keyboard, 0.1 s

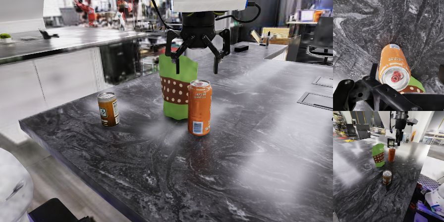R 70 174 557, -1 100 -2, -100 -1 3, 89. Camera 372, -2 45 89, 100 3 0

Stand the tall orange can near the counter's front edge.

> d2 f1 w4 q1
